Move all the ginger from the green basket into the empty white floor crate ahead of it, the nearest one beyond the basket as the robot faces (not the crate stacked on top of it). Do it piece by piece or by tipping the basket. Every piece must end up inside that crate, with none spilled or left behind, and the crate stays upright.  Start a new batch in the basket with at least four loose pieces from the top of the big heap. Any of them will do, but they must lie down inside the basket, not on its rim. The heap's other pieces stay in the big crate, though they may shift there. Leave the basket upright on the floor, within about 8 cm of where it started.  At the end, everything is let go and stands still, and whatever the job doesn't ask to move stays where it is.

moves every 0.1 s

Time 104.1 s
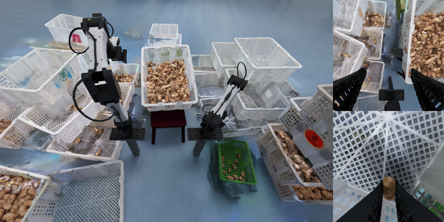C551 R607752404521596515553502415023 L431611419501589546600498502094

R517503512502501492500
R516504510502501492500
R515504509501501493500
R515502509501501493500
R516499510502501492500
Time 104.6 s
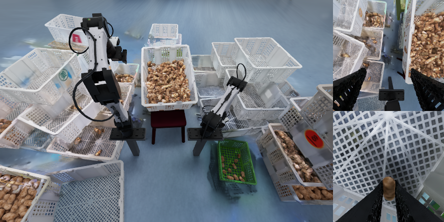C551 R608755405522596516553502415023 L431611419501589546600498502094

R514497508502501493500
R514496507501501493500
R514496508501501493500
R514496508501501493500
R514496508501501493500
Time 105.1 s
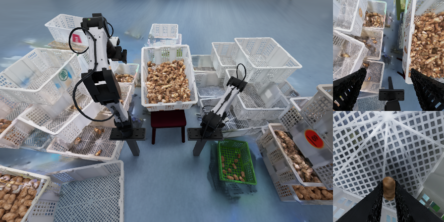C551 R609755406523596515553501415023 L431611419501589546600498502094

R512496507501500494500
R508497505501500495500
R504498503501500497500
R502499502
hold
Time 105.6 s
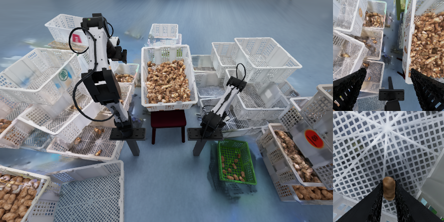C551 R611754407528595516552499415023 L431611419501589546600498502094

hold
hold
hold
R498490499500499501526
R498481499500499501526
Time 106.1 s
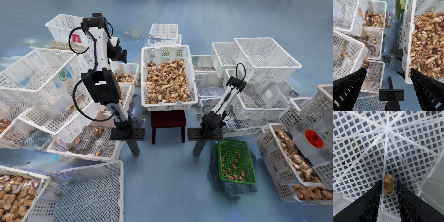C551 R611754407528594516552499415041 L431611419501589546600498502094

R495459497499497502515
R495438497498495503500
R493427492497491504500
R487429483495488507500
R477440466491484512500
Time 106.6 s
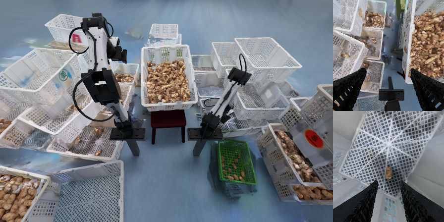C551 R611730407529594519558498418048 L431611419501589546600498502094

R469449451488482516500
R467457440488480518500
R464462435490479519500
R469475436493481518500
R474486441496484517500
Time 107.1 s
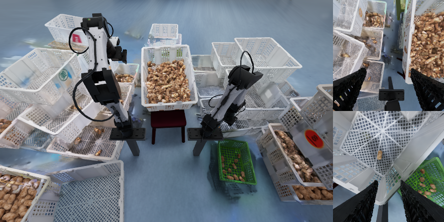C551 R608713386516598513569498427048 L431611419501589546600498502094

R478493448499486515500
R484499454502489512500
R491501459504491508500
R498504463506492505500
R494503478506492504500
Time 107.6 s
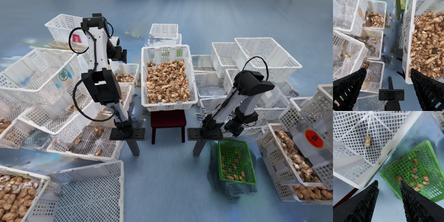C551 R610714368510599511570501429048 L431611419501589546600498502094

R496508481507493503500
R502511480508494501500
R509515474509497499500
R511509483508497497500
R520508487508495493500
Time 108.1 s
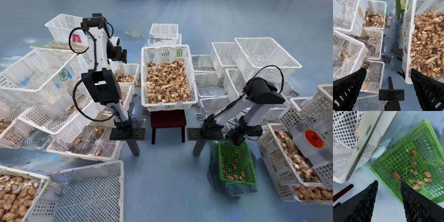C551 R610720355506599514568506427048 L431611419501589546600498502094

R525510486509495491500
R527515479510496491500
R520510485509497493500
R520510488509495491500
R522513487509494489500
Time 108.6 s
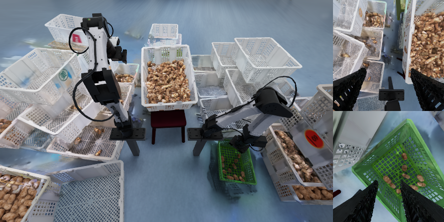C551 R618727346514597519569504428048 L431611419501589546600498502094

R524520483510495489500
R519513487509496491500
R519514489508495489500
R519518490508494488500
R519525488509495488500
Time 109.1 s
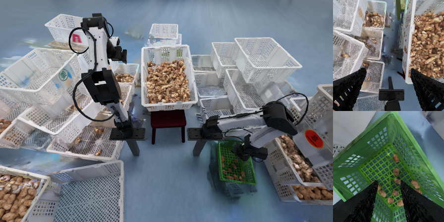C551 R624737338522594524570502428048 L431611419501589546600498502094

R515517491508496490500
R514513496507496490500
R513512502506495491500
R510515503506496493500
R507513503506497494500
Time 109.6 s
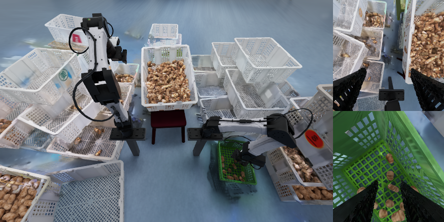C551 R628746335528592527571499429048 L431611419501589546600498502094

R506508502506498495500
R506505503506498495500
R505504505506498496500
R503505507506498497500
R502505507506498497500
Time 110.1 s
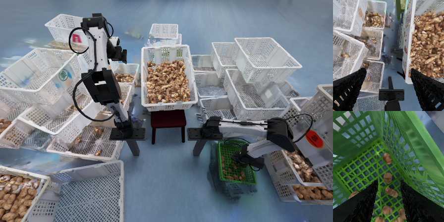C551 R629750334530592527571497429048 L431611419501589546600498502094

R502505508505498497500
R502503508506498497500
R502501508506498498500
R502498506506498498500
R502497507506498498500
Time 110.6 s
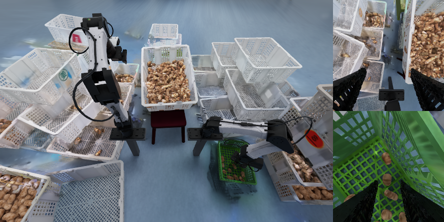C551 R630752334531591527571497429048 L431611419501589546600498502094

R500497508506498498500
R500497509506498498500
R499497508505498499500
R499498506504499499500
R498499503
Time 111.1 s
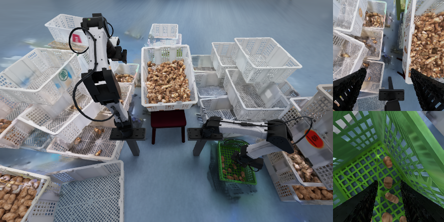C551 R630751336533589531572498431048 L431611419501589546600498502094

R498500501
R497500500
R498501499
R498501500
R498501500
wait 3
R495507498500497503500
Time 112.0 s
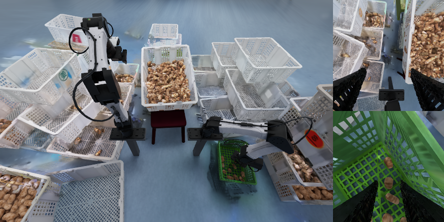C551 R630751336533589532572498431048 L431611419501589546600498502094

R492512497500494504500
R492513497500494504500
R495512498500495503500
R497510500500497503500
R500510499500498502500
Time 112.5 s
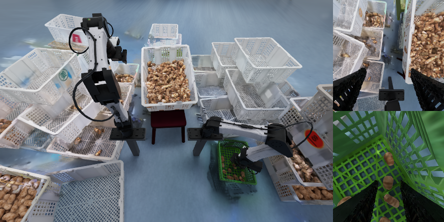C551 R630756334530589533575499434048 L431611419501589546600498502094

R501509499
R501509499
R500506500
R497505502
R495505505501501503500
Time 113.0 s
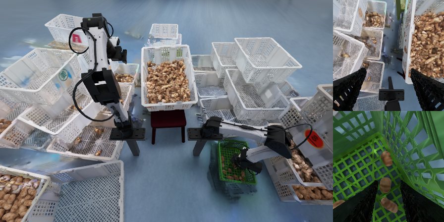C551 R631758334530589533576499434048 L431611419501589546600498502094

R495505504
R497503503
R500501502
hold
hold
R501500500500501501495
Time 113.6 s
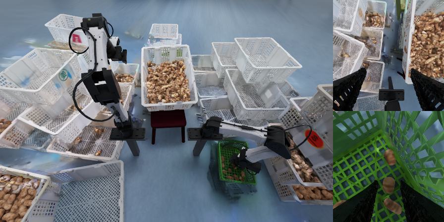C551 R629759335529590534575500434047 L431611419501589546600498502094

R501500500500501501495
R501500500500501501492
R500500500500500501492
R500500500500500501492
R499500500500500501492
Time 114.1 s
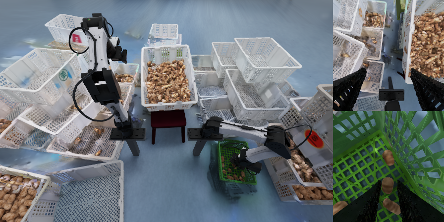C551 R630759334529590533575500434034 L431611419501589546600498502094

R498500501500500501492
R498500501500500501492
R499500500499500500492
R499500500499499500492
R499500500499499500492
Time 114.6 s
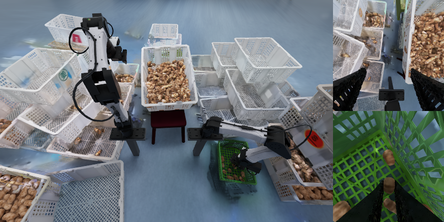C551 R630759335529590534575501433023 L431611419501589546600498502094

R499500500499499500492
R499500500499499500495
R499500500499499500506
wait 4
R501489497
R501478495499500500500
